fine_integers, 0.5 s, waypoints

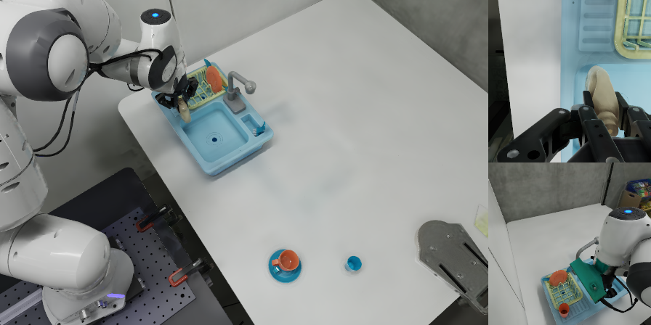R 426 323 189, 1 0 -100, 100 -3 1, 26. Camera 205 -323 1072, 27 37 -89, 81 -58 0
42641,32283,18933,22450,21887,90,2591

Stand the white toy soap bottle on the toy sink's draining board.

42874,36499,18651,22543,21927,9,26
